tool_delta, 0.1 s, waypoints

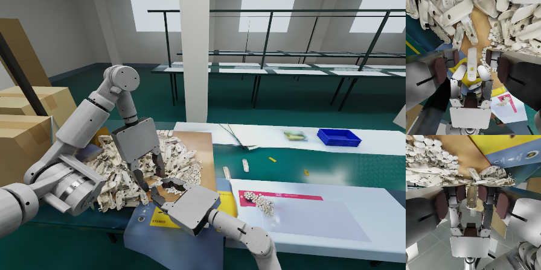R -194 591 479, -77 24 59, -61 0 -79, 25. L -219 581 500, 13 99 -10, 61 0 79, 79. Base. Camera 662, 0 55 83, 100 0 0

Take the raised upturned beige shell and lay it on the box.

R500500500500500501499 L499500503499500501495 B500500500
